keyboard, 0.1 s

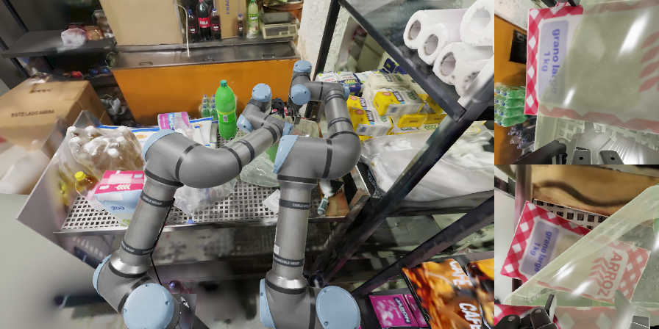R 215 799 970, -3 100 7, 16 7 -98, 70. L 73 801 964, 8 89 46, 24 43 -87, 0. Camera 940, -1 76 65, 100 2 0

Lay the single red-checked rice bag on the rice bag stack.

R> d5 w1 e1 L> d4 w3 e1
